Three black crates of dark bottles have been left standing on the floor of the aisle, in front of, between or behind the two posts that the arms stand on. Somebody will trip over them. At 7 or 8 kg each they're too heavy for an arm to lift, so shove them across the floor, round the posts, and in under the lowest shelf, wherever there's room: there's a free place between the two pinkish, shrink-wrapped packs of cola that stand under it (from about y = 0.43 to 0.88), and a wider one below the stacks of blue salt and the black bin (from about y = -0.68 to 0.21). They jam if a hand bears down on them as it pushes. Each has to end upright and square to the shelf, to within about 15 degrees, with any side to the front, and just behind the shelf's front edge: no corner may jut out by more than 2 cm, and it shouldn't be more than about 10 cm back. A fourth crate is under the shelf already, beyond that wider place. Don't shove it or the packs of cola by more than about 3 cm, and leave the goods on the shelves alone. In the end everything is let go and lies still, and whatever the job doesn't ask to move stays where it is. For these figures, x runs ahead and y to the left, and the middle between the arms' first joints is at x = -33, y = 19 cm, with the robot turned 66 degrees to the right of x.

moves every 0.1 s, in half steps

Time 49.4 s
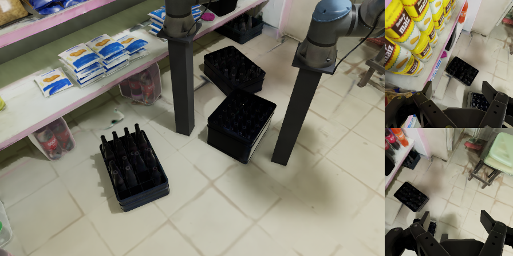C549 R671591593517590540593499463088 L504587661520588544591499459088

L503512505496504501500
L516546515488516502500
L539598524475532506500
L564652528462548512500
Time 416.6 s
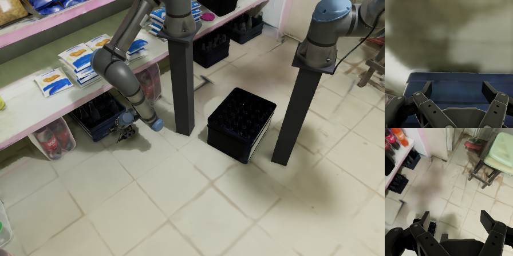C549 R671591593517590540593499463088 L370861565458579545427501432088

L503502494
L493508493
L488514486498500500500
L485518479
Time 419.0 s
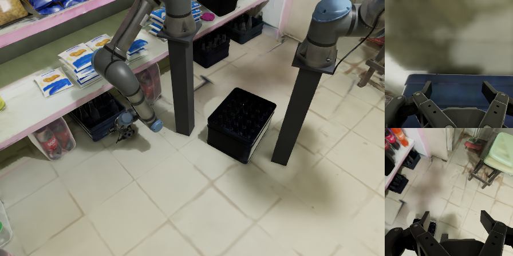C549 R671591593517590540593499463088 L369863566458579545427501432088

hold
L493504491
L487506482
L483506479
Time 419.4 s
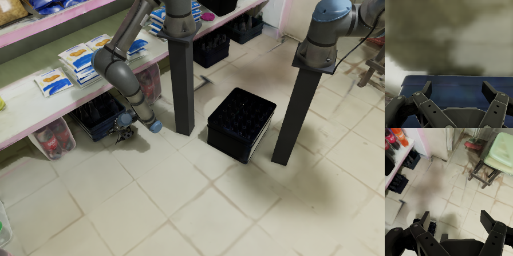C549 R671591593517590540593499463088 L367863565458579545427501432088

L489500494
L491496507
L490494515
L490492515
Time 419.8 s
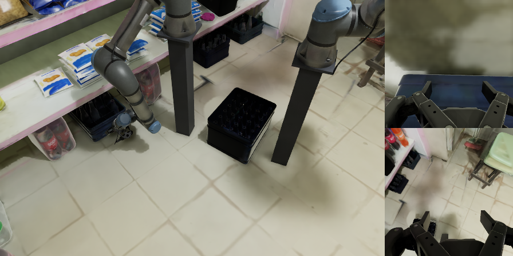C549 R671591593517590540593499463088 L367863565459579545427501431088

L500500500
L500500500
hold
L506500501
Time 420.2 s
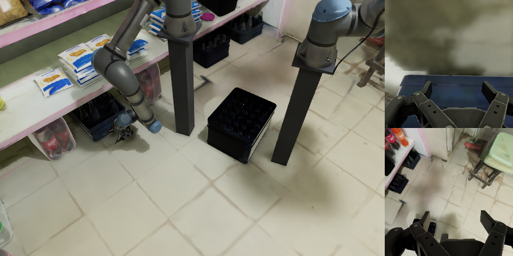C549 R671591593517590540593499463088 L367863565458579545427501432088

hold
L497498506
L494496511
L493494517
L491492519
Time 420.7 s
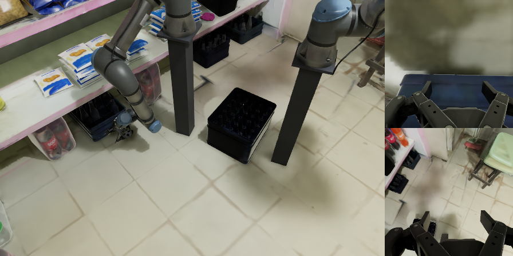C549 R671591593517590540593499463088 L367863566459579545427501431088

L500500500
L500500500
L507506483
L502502488
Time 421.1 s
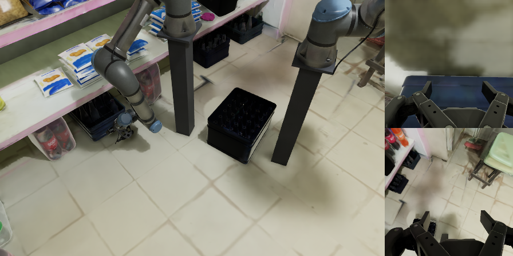C549 R671591593517590540593499463088 L368863565458579545427501432088

L503502492
L497498506
L494496511498500500500
L491494517
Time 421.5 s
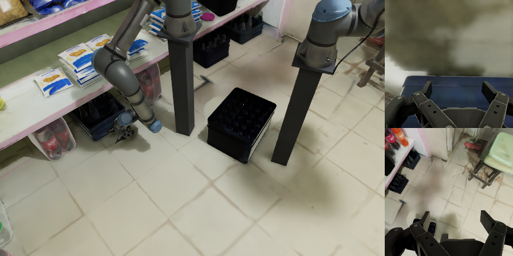C549 R671591593517590540593499463088 L367863566458579545427501432088

L492492515
L488492514
L488492514500498500500
L485490520
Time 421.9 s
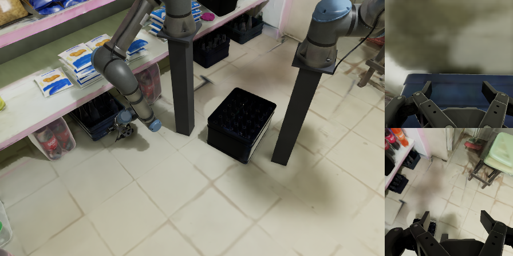C549 R671591593517590540593499463088 L367863568459580544427501431088

L500500500
L500500500
L511506479
L504504488
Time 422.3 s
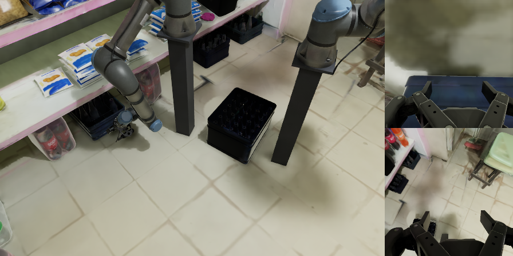C549 R671591593517590540593499463088 L368863567458579544428500431088

L503502492
hold
L495498505
L490494511
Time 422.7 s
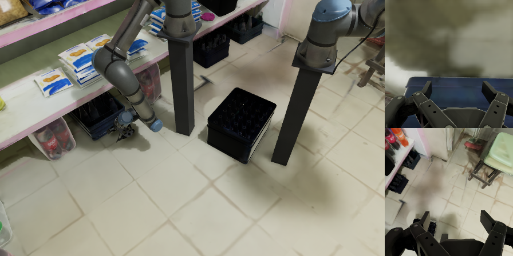C549 R671591593517590540593499463088 L368863568458579544428501431088

L488492514
L488492512
L488492512
L488492514
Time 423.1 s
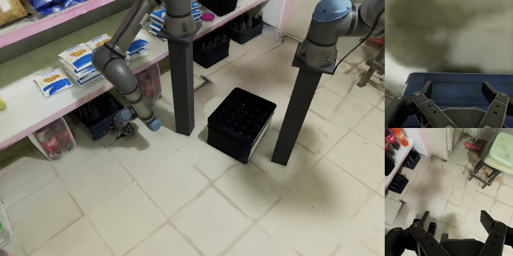C549 R671591593517590540593499463088 L367862570458580544428501431088

L485490516
L500500500
L500500500
L506506485
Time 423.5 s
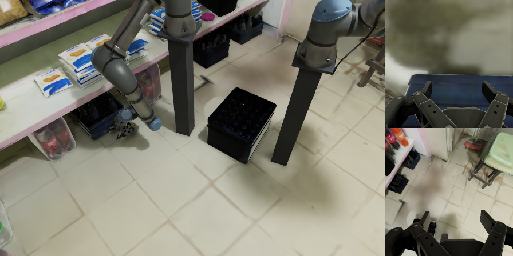C549 R671591593517590540593499463088 L368862570459580544428501431088

L501504492
L496508485
L486510484
L483512479
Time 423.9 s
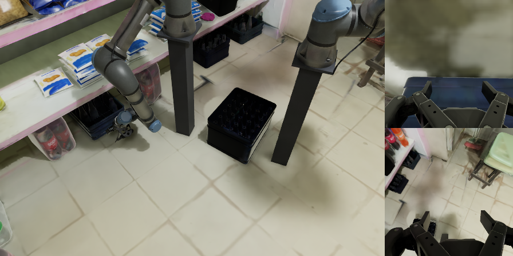C549 R671591593517590540593499463088 L366863567458579544428500431088

L487504492
L489496506
L489492517
L488492514
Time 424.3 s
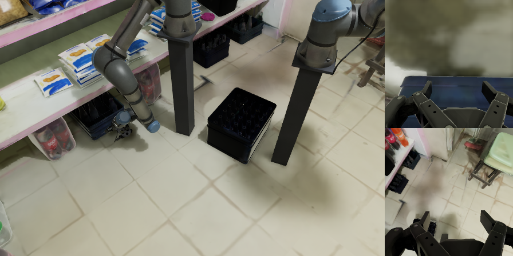C549 R671591593517590540593499463088 L365863568458579544428501431088

L488492512
L488492512500498500500
L486490514
L500500500500500500500
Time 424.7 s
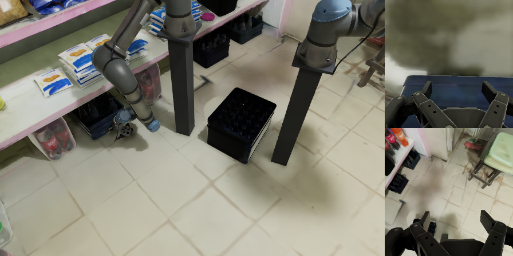C549 R671591593517590540593499463088 L366863569459580544428501431088

L500500500
hold
L509500497
hold
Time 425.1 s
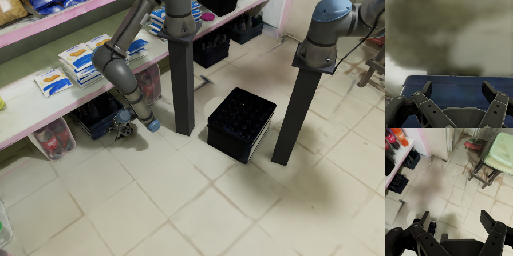C549 R671591593517590540593499463088 L366863569459580544428501430088

L497498506502500502500
L492494511
L489492517
L489492517
L500500500
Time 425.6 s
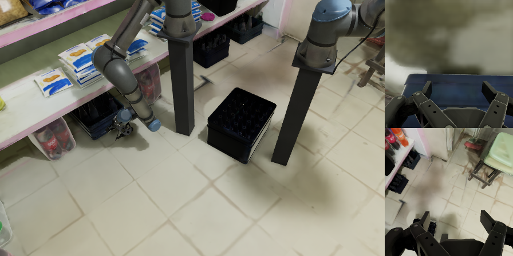C549 R671591593517590540593499463088 L366863570458579544428501430088

L500500500
hold
L506500499
hold
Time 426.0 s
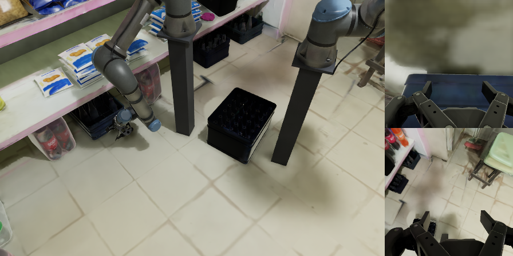C549 R671591593517590540593499463088 L366863570458579544428501430088

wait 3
L491504491
L485508481
L485508481
L490502496
L493496509
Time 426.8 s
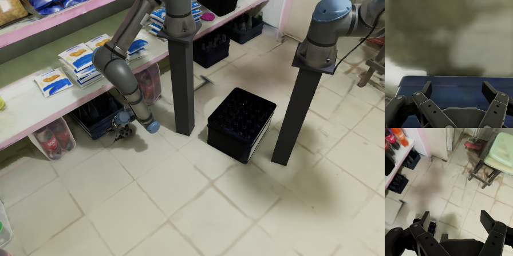C549 R671591593517590540593499463088 L364863568458579544428501431088

L490494515
L488492514
L485490516
L500500500
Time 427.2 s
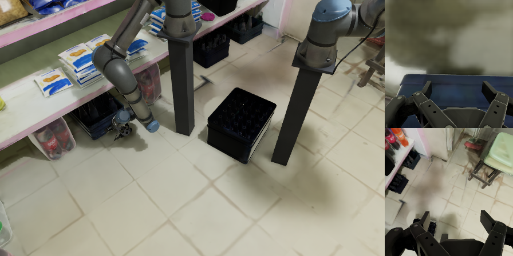C549 R671591593517590540593499463088 L364863570458580544428501430088

L500500500
L508506485
L504504488
L503502494
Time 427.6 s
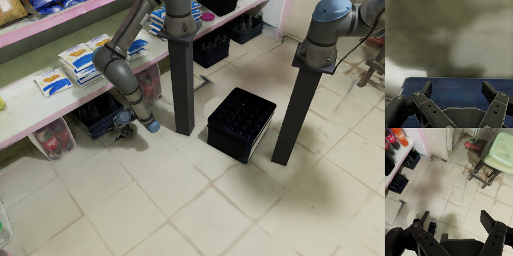C549 R671591593517590540593499463088 L365864569458579544428501430088

L495498505
L492494511
L488492512
L488492512
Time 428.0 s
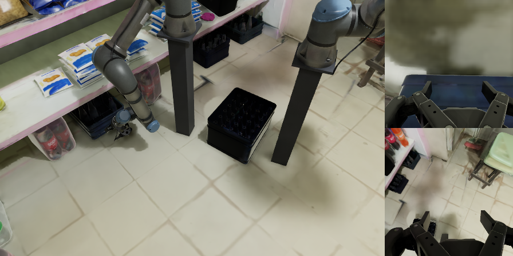C549 R671591593517590540593499463088 L364863571458579544428501431088

L488492512
L488492512
L500500500
L500500500
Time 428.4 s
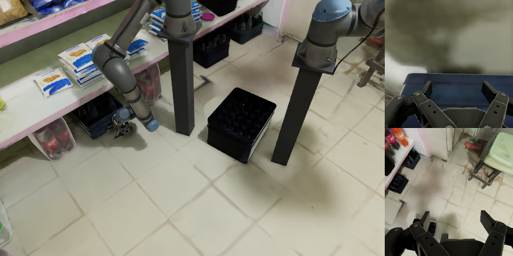C549 R671591593517590540593499463088 L364863572458580544428501430088

L508506485
L504504490
L503502492
L497498506
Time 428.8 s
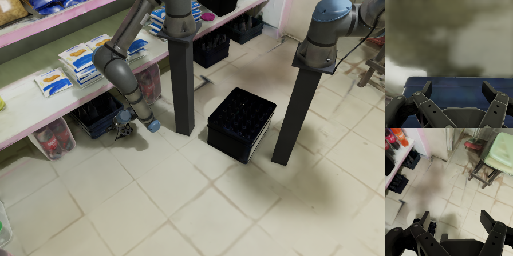C549 R671591593517590540593499463088 L365863570458579544428501430088

L492494511
L488492514
L486492514
L486492512
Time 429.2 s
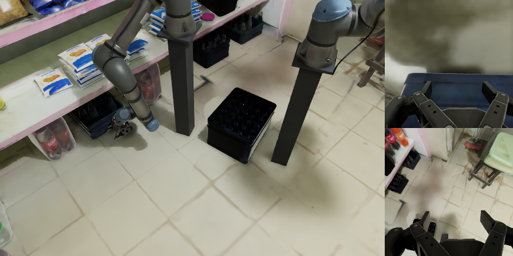C549 R671591593517590540593499463088 L364863572458579544428501430088

L486492512
L500500500
L500500500500500500500
L511506483
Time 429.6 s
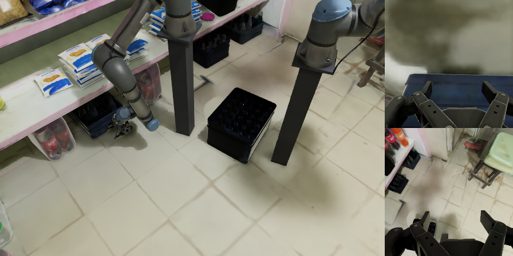C549 R671591593517590540593499463088 L364862572458580544429501430088

L504504488
L503502494
hold
L495496505
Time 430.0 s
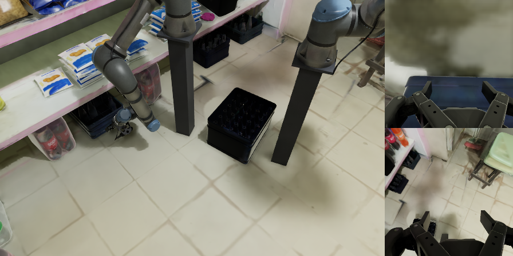C549 R671591593517590540593499463088 L365863571458580544429501430088

L491494509500502502500
L488492514
L488492512
L491494509
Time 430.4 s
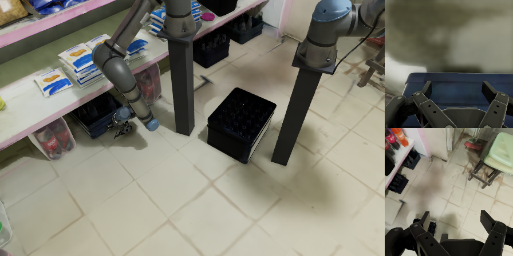C549 R671591593517590540593499463088 L364862573458579544428500430088

L489494506
L488492510
L486492512
L500500500500500500500
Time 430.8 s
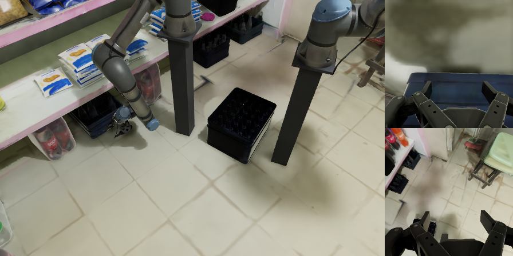C549 R671591593517590540593499463088 L364862574458580544428501430088

L500500500
L507500493
hold
hold
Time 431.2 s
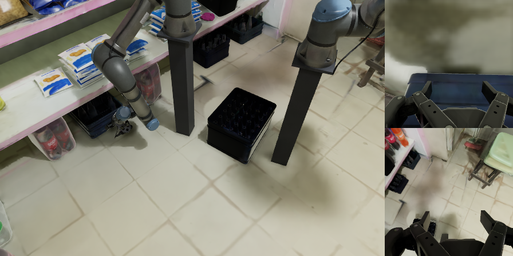C549 R671591593517590540593499463088 L364862574458580544428501430088

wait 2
L505498493
L512494486
L515492482
L513492484
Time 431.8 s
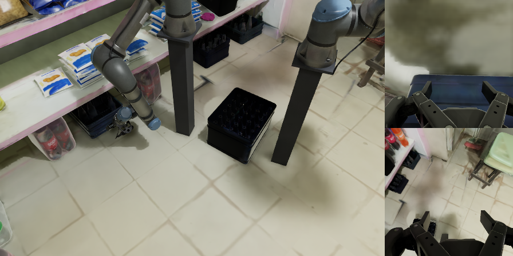C549 R671591593517590540593499463088 L367861572458580544428501430088

L510494485
L508494487
L508494487
L506494489
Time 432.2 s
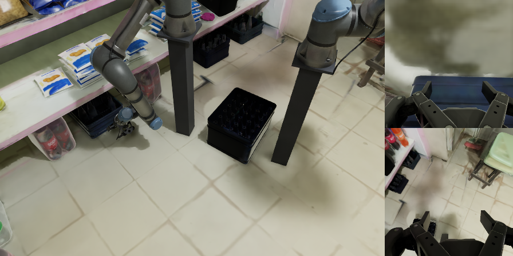C549 R671591593517590540593499463088 L369860570458580544428501430088

L508494489
L505496491
L505496491
L503496492
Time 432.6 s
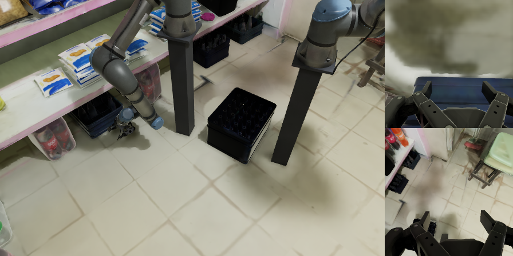C549 R671591593517590540593499463088 L370859568458580544428501430088

L503496492
L503496494
L503496494
L503496494
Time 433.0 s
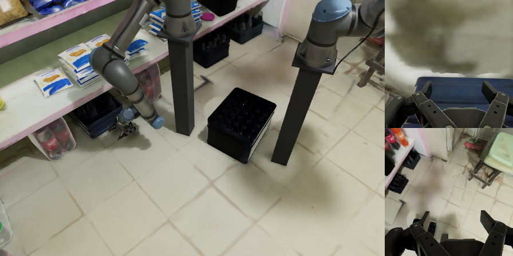C549 R671591593517590540593499463088 L371859568458580544428501430088

L501498492
L501498494
L501498494
L503496494
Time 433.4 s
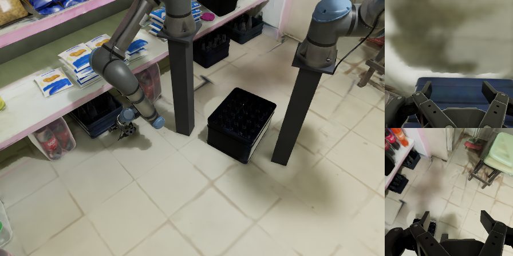C549 R671591593517590540593499463088 L371859567458580544428501430088

L501496494
L503496494
L501498494
L503498494
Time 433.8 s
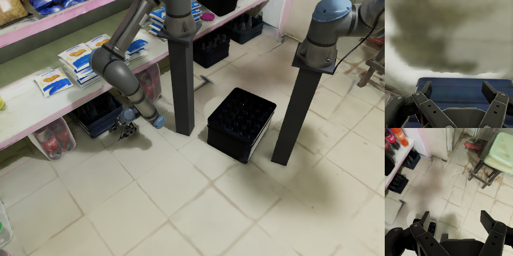C549 R671591593517590540593499463088 L372858566458580544428501430088

L501498496
L501498496
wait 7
L501498496
L504496484496502499500
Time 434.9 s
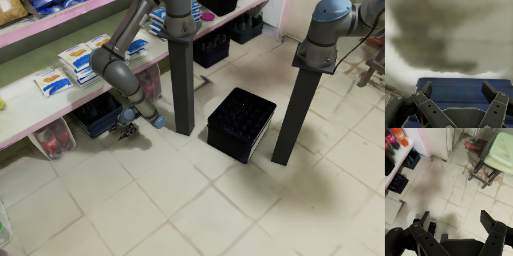C549 R671591593517590540593499463088 L372858565458580543428501430088

L509494465492506499500
L517490446488508498500
L525484429486512496500
L537478417483514495500
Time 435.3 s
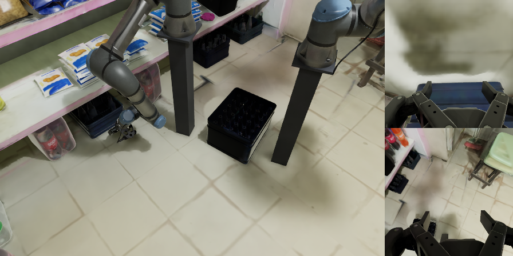C549 R671591593517590540593499463088 L375856557461583540425498433088

L547472406481518493500
L558466402481520493500
L570458400483524491500
L584450400483528489500
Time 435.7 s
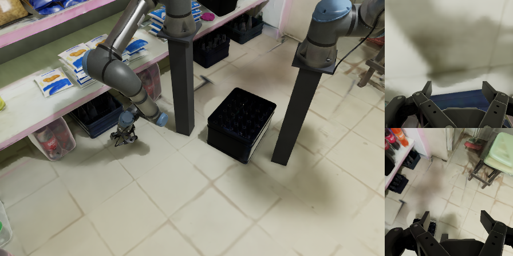C549 R671591593517590540593499463088 L385850540470589535417494444088

L596444404486530488500
L605436411488532488500
L615430423494534489500
L622422434496536489500
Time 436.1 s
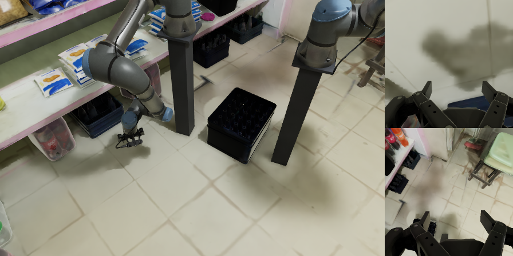C549 R671591593517590540593499463088 L406837522485593533407498464088

L624418446500536488500
L624414459502536490500
L622414470507536491500
L616414484509534495500
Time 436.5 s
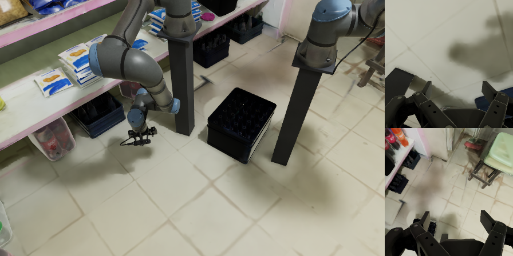C549 R671591593517590540593499463088 L428822515499593537401504487088

L608416493511532496500
L599420501510530498500
L586428505512526498500
L573436509512522500500
